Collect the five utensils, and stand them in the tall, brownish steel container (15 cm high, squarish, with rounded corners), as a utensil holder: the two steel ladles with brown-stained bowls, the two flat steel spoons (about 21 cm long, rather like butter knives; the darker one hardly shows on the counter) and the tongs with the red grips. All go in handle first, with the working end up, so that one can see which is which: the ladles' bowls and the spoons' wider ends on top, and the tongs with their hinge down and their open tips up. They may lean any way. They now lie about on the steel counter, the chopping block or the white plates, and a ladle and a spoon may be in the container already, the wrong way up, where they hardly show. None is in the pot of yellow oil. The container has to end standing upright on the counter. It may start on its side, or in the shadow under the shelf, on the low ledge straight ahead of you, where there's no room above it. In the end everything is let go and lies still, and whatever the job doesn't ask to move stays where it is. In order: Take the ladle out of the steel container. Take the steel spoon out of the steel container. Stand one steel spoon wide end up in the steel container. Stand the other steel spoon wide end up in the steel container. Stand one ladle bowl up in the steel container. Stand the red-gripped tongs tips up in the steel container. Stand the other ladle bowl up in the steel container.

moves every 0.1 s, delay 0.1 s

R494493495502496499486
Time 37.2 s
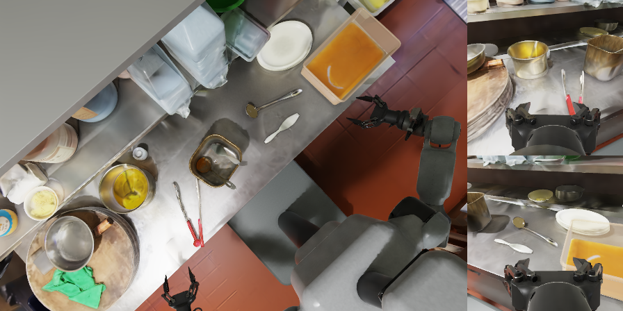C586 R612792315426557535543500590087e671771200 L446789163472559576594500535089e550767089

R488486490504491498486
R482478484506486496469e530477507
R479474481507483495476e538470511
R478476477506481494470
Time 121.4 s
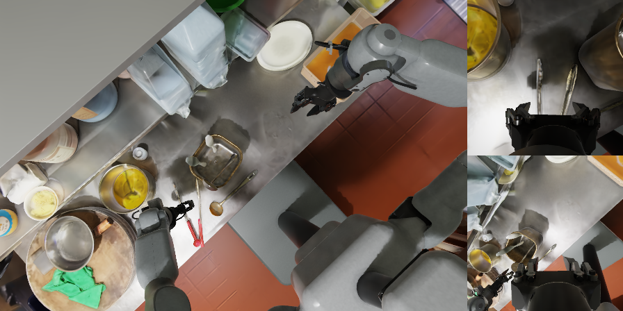C586 R547721294471593479595528489053e654653281 L446814222510599509592487536089e464668171

L490508504492499507500e516499539
L492506504494499506500e514501532
L493504503495499506500e512501525
L495503502497500504500e509501517
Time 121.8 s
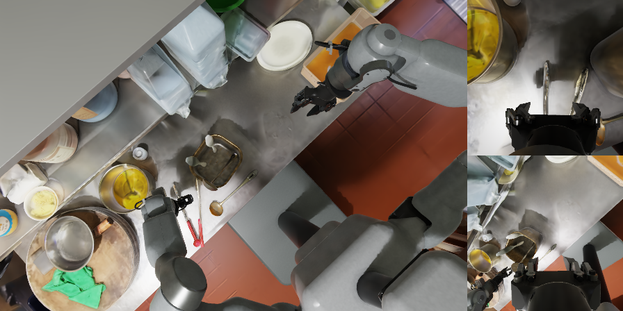C586 R547721294471593479595528489053e654653281 L443816225501600500592499538089e470667185

L497502501e505501510
L498502499e502501504
hold
hold
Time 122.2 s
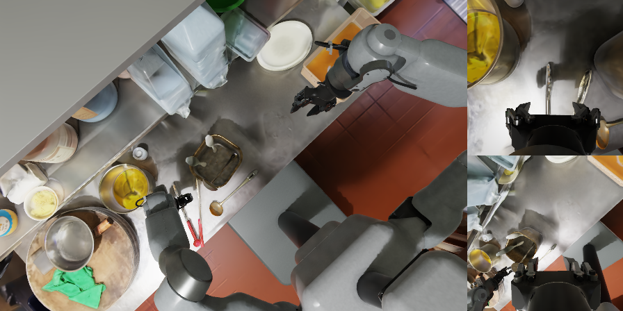C586 R547721294471593479595528489054e654653281 L443817225500600499593500538089e472667188

hold
hold
L499502500499500501477
L499503499499500501477
L499503498499500500460
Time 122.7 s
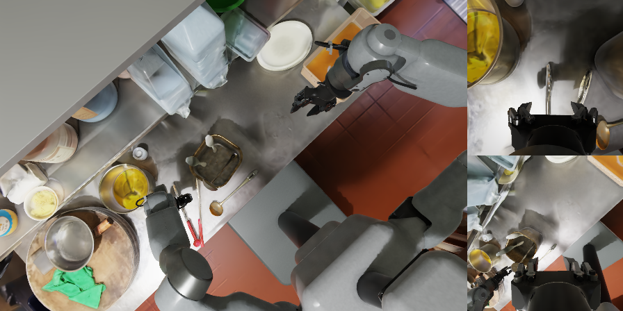C586 R547721294471593479595528489054e654653281 L443817225499600499593501538066e472668189

L499503498500500500472
L497511497500501500480
L496518495499502500493
L498517495
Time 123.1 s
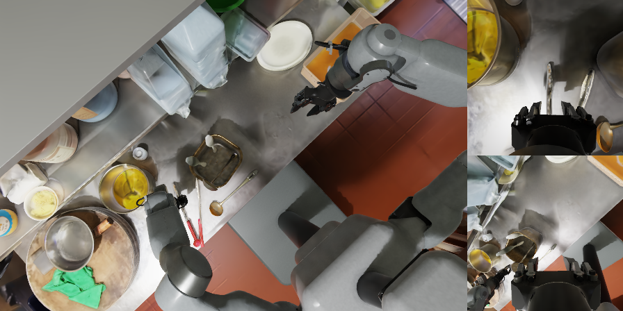C586 R547721294471593479595528489054e654653281 L442821224499600498593501537042e471670189

L498513498
L498511499
L499510499
L499506499
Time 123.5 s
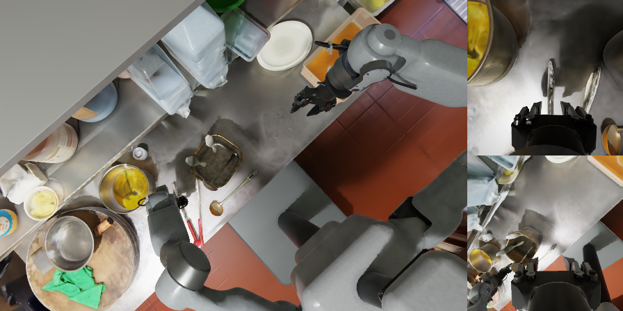C586 R547721294471593479595528489054e654653281 L442826223500600498593501536041e470675191

L499505500
L499505501
L499506501
L500505501
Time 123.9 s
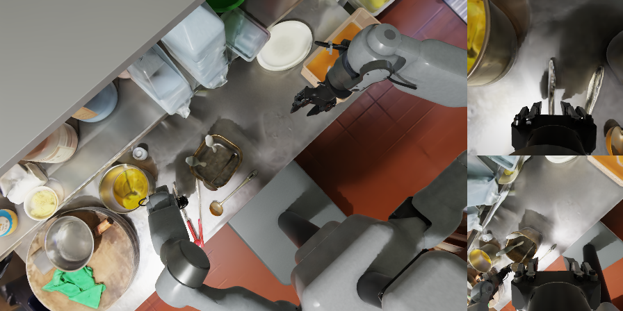C586 R547721294471593479595528489054e654653281 L441828223499600498593501536041e470677191

L500505501
L500505501
L500504501
L500502501500500501460
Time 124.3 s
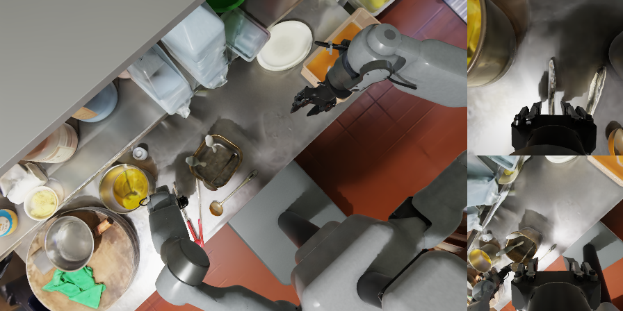C586 R547721294471593479595528489054e654653281 L441830223499600498593501536041e469678192

L500500501500500501460
L501500501500500500471
L501499501501500500491
L501499501501500500494
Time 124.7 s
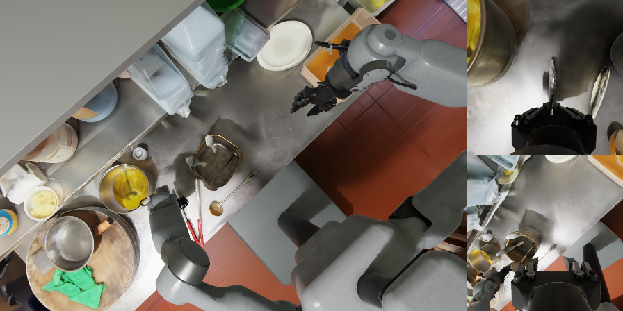C586 R547721294471593479595528489054e654653281 L441830223499600498593502536007e469678192

L500499501500500500494
L500500501500500500494
hold
hold
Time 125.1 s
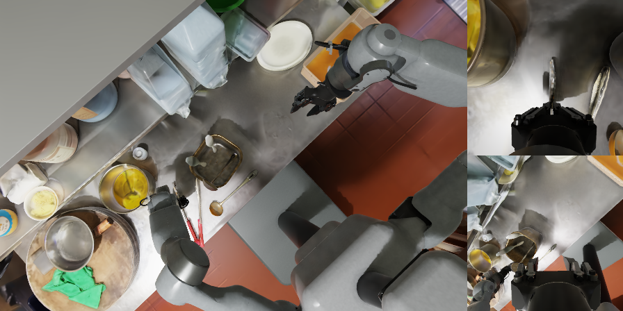C586 R547721294471593479595528489054e654653281 L441830223499600498593502536007e469677191

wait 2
L497489493
L494477487
L492460485502501500494
L494450486504502499494
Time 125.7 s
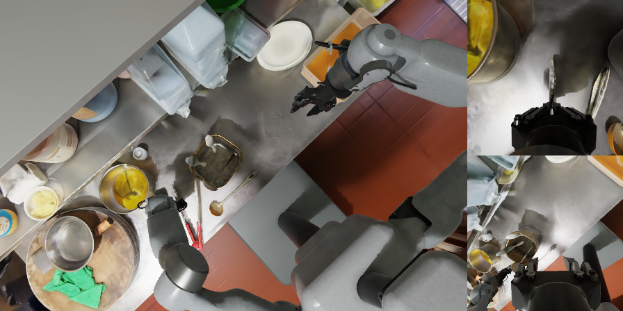C586 R547721294471593479595528489054e654653281 L440822219499600499594501535007e470670186

L501447498508503499494
L508448510510505499494
L516450518512506498494e516461478
L515451522513506499494e517465478
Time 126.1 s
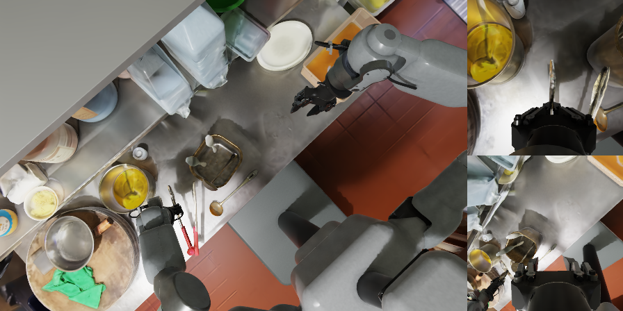C586 R547721294471593479595528489054e654653281 L443800223501599514596495529007e474654175

L515453521512506499494
L516453523513506498494
L517453524513507498494
L517452525513507499494
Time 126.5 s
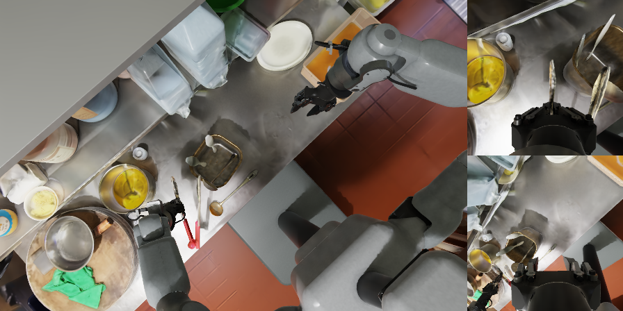C586 R547721294471593479595528489054e654653281 L449781232505595531598489518007e479643165

L518452527514507499494
L519453528515507498494
L519455528515508498494
L519455528516508499494
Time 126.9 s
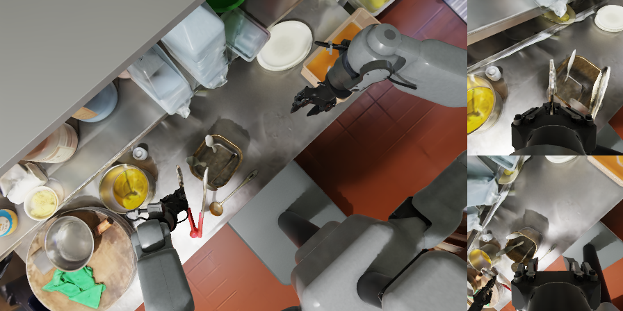C586 R547721294471593479595528489054e654653281 L456762243512587549599484505007e482637154

L519455530516508498494
L521456530516508498494
L520457532517508499494
L521459531517509498494
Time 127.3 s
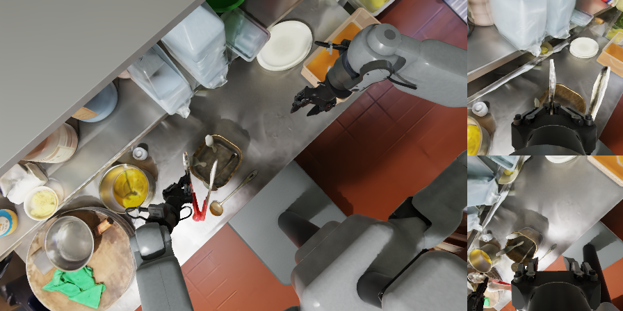C586 R547721294471593479595528489054e654653281 L465745256520573566598483489007e482637146

L521462530517509498494
L519463531517508498494
L521465531516509498494
L520466531516509498494
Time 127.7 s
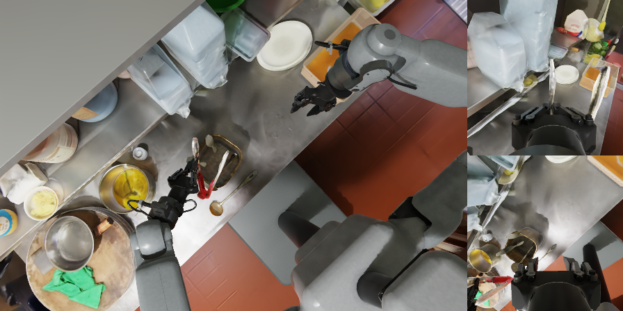C586 R547721294471593479595528489054e654653281 L474729268531554578595484473007e479640143

L520467531517508498494
L520469530517508498494
L520470530516509498494
L519470531517508498494
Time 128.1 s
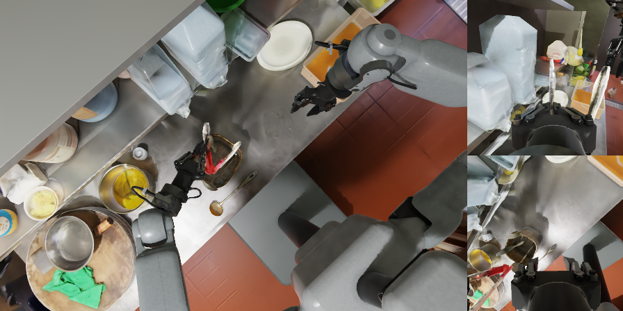C586 R547721294471593479595528489054e654653281 L483716280543534584590490458007e475645146

L510482519510504499494
L504496505
hold
hold
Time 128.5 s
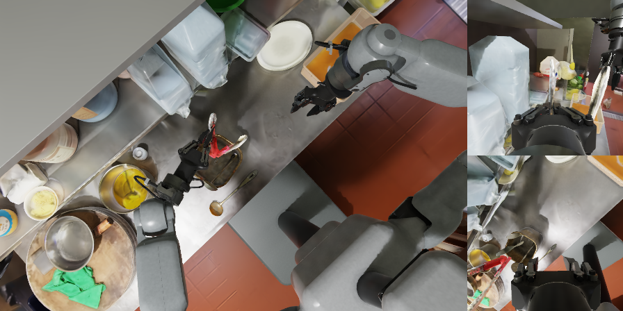C586 R547721294471593479595528489054e654653281 L485713285546526585589494454007e471649150

L499512501
L499524501501500499494
L499536500
L499538500500499498494
L499537500
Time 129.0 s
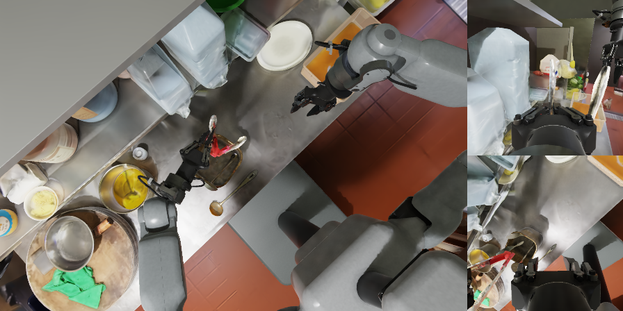C586 R547721294471593479595528489054e654653281 L485723285546524586589493454007e469653153

L499538499
L499538500500499499494
L498536500
L499536500e487525507
